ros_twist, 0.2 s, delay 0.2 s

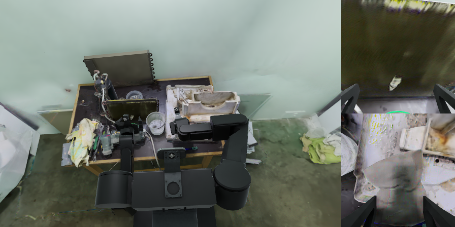R 386 -53 92, 28 3 -96, 15 -99 1, 59. L 443 223 136, 93 1 -36, 1 -100 0, 99. Camera -119 -3 1198, 48 0 -88, -4 -100 -2

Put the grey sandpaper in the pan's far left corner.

right_twist: {linear: {x: 0.179, y: 0.018, z: 0.077}, angular: {x: -0.01, y: 0.03, z: -0.10}}
right_gripper: {position: 0.047}
left_twist: {linear: {x: 0.000, y: 0.000, z: 0.000}, angular: {x: 0.00, y: 0.00, z: 0.00}}
left_gripper: {position: 0.099}
